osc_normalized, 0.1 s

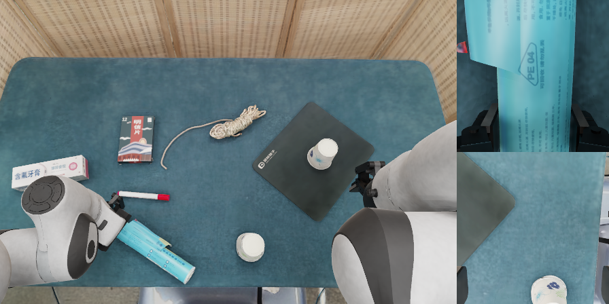R 330 -250 307, 0 -2 -100, -100 -3 0, 85. L 341 287 26, 0 0 -100, -86 50 0, 41. Camera 233 -21 857, 36 1 -93, 3 -100 0

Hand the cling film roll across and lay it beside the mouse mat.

[0.007, 0.022, -0.013, 0.000, 0.000, 0.000, -1.00, 0.013, 0.005, 0.048, 0.000, 0.000, 0.000, 0.97]
